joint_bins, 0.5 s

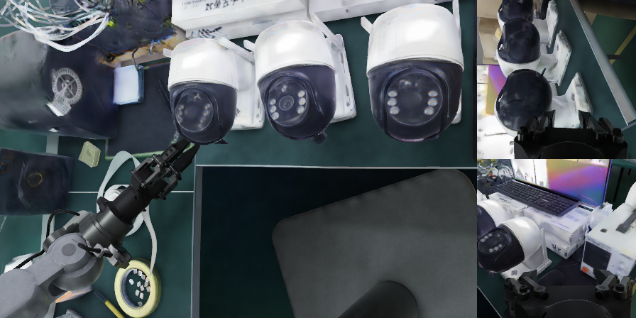R joints 83 -74 -87 116 3 -29 -78, 292 -448 190, 74 31 -60, 38 -92 -1, 89. L joints 4 -29 84 -95 38 -2 -28, 422 106 71, 47 -80 -36, -18 31 -93, 39. Camera 209 -290 693, 22 44 -87, -27 -83 -49

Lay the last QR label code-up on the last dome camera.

128 128 128 128 128 128 128 255 127 144 124 116 133 122 131 113
